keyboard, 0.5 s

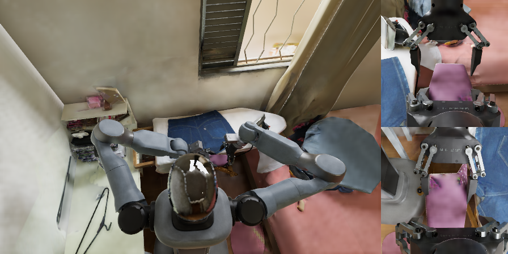R 188 1120 516, -32 95 -5, -15 0 99, 103. L 159 1123 506, 74 67 8, 11 -1 -99, 74. Camera 1485, 0 83 55, 100 0 0

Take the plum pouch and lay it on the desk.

R> d5 r17 L> s1 x41
